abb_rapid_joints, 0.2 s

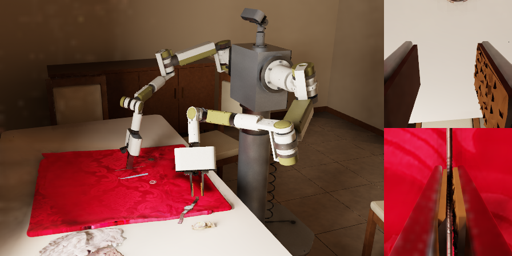R joints -15 91 -43 71 71 47, 623 -82 30, 21 0 -98, 0 -100 0, 2. L joints 14 46 -107 -58 106 43, 473 441 131, 12 49 -87, -97 25 1, 30. Camera 943 1678 867, -32 -88 -34, -94 34 0
T_ROB_R: MoveAbsJ [-14.5,91.4,-42.7,70.6,71.5,47.2], vmax, fine, tool0;
T_ROB_R: g_MoveTo 2.1;
T_ROB_L: MoveAbsJ [14.5,46.3,-106.7,-57.5,106.4,42.6], vmax, fine, tool0;
T_ROB_L: g_MoveTo 29.8;

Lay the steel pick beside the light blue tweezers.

T_ROB_R: MoveAbsJ [-15.1,91.4,-42.4,70.4,71.0,46.8], vmax, fine, tool0;
T_ROB_R: g_MoveTo 0.0;
T_ROB_L: g_MoveTo 29.5;
